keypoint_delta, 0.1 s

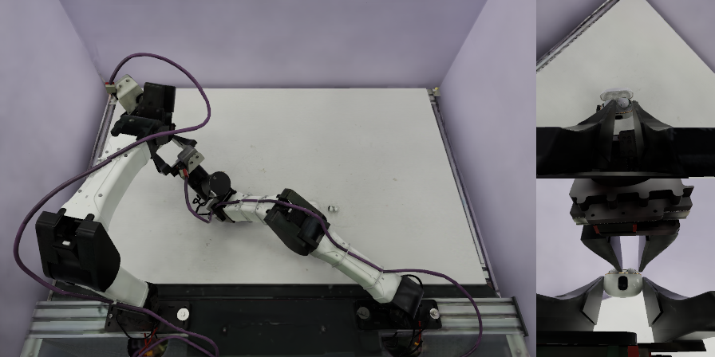R -289 745 562, -65 -60 48, 67 -14 73, 54. L -296 716 577, -48 57 66, 72 -17 67, 23. Camera 949, -1 86 52, 100 1 0

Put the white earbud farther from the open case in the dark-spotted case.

R501498503529495530474507470 L498478502495495500502495506
